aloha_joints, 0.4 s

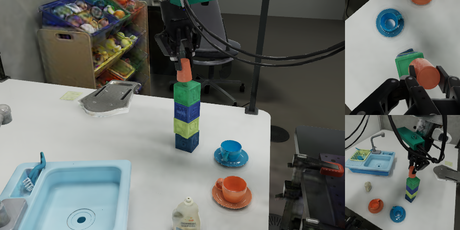R joints -8 28 -23 -104 12 116 3, 508 -277 268, -20 14 -97, 64 77 -2, 35. Camera 340 492 569, 22 -84 -50, -97 -25 0
[-0.148, 0.497, -0.406, -1.817, 0.218, 2.020, 0.054, 0.40]

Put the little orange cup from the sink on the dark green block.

[-0.179, 0.517, -0.399, -1.796, 0.226, 2.000, -0.004, 0.00]
